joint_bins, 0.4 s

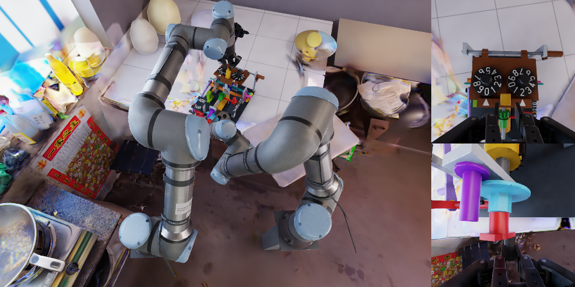R joints -35 -117 -127 6 79 -277, 493 66 34, 46 32 -83, -39 -76 -51, 17. L joints -107 -127 -54 -80 88 14, 711 -60 262, 14 -9 -99, -52 -85 0, 27. Camera -122 18 1068, 47 0 -89, -4 -100 -2

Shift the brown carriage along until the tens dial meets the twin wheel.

128 128 128 128 128 128 0 133 126 127 134 121 134 77
